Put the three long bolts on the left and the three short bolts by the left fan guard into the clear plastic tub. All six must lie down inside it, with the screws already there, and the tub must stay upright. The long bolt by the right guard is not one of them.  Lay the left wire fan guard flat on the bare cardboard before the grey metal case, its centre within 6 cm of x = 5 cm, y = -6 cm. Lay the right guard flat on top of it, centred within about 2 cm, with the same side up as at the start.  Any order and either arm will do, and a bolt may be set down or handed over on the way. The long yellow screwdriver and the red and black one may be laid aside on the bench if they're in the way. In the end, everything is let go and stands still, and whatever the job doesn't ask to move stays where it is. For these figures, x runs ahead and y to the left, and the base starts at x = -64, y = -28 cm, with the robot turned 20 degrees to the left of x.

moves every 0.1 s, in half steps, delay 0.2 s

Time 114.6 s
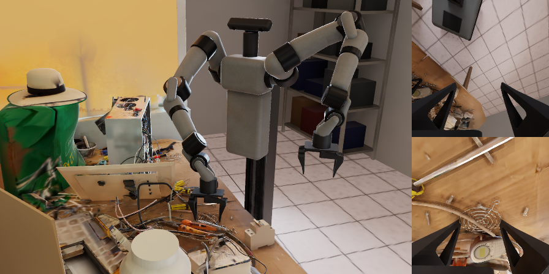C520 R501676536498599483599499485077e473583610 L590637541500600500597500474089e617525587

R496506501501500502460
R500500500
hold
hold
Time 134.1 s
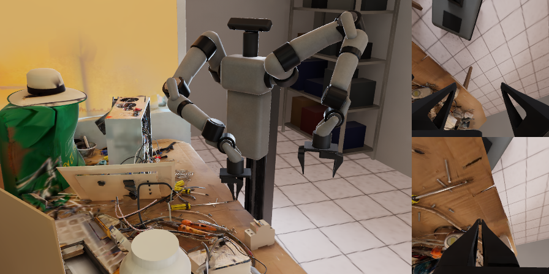C520 R521660551502600494599497489006e467582616 L589637541500600500597500474089e617525587

R394502622507534502496
R404494618506534501496
R405494617504534499496
R409496621504536499496
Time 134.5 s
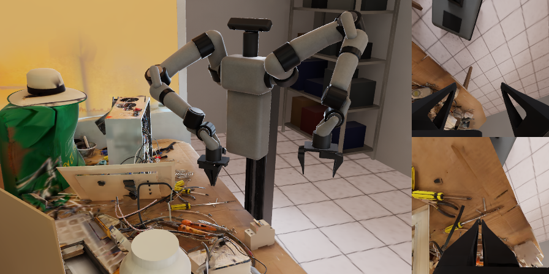C520 R499660577499600497593500464006e450573642 L589637541500600500597500474089e617525587

R412498622503536500496
R420496626503538500496
R426496628501540502496
R434496632501542502496
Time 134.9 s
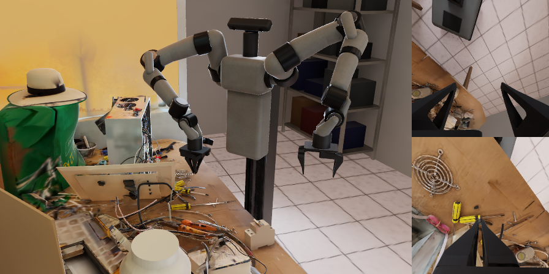C520 R486659598500600499584500445006e447563663 L589637541500600500597500474089e617525587

R441498635501542502496
R448496637500544503496
R454496638498546504496
R456496638498546504496
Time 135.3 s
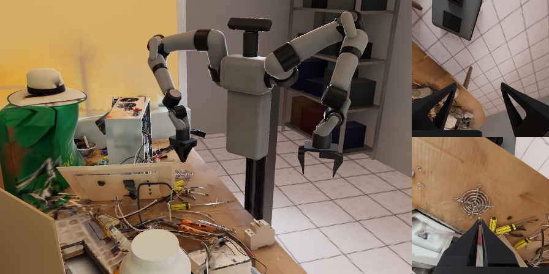C520 R475659625499600500565500424006e454551688 L589637541500600500597500474089e617525587

R452496636500544503496
R444494632498540501496
R436494631500538503496
R421494627500532503496
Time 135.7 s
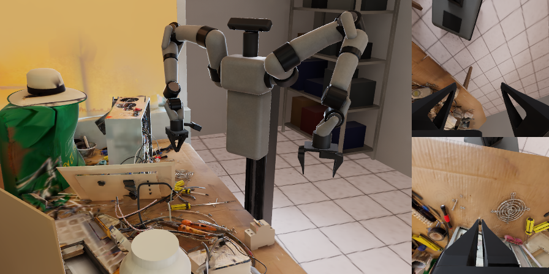C520 R466659651498600498541499409006e470541706 L589637541500600500597500474089e617525587

R417492615498524501496
R398490597500514503496
R389488579500508503496
R378490557498508507496
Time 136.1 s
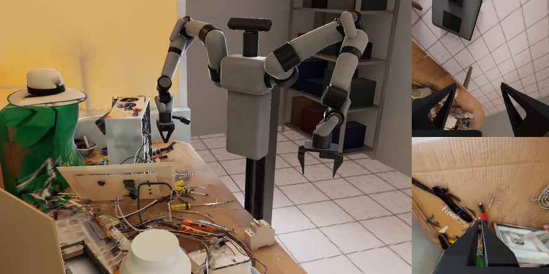C520 R446657676496600498523499403006e478536711 L589637541500600500597500474089e617525587

R376496541496510508496
R369500519491514512496
R366502506489518516496
R366506488487520520496
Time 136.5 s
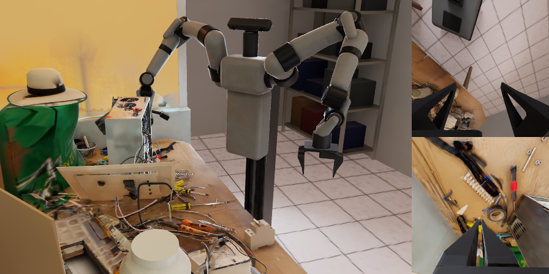C520 R419655686487599496515498401006e471539707 L589637541500600500597500474089e617525587

R364508480487522522496
R365510474487522522496
R365512474487524522496
R368516474487522520496
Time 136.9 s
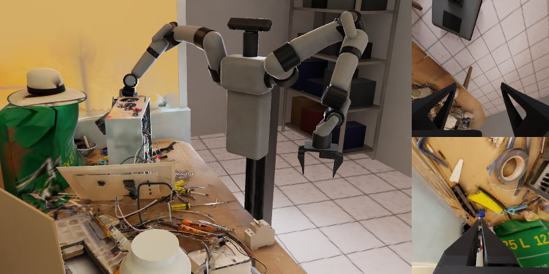C520 R393655684472596492501492400006e462544700 L589637541500600500597500474089e617525587

R375522474486520518496
R408538477491512512496
R438552481497506502496
R476542485e476550458
